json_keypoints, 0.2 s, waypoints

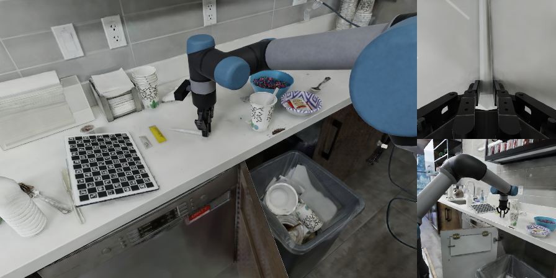R 749 198 21, -1 0 -100, 64 -76 0, 20. Camera 179 514 524, 67 -38 -64, -52 -85 -5
{"arm": {"points": [749.9, 198.4, 140.8, 736.1, 213.5, 20.9, 761.9, 182.9, 20.7]}}

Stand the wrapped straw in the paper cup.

{"arm": {"points": [752.3, 194.4, 165.7, 738.8, 209.5, 45.7, 764.5, 179.1, 45.6]}}
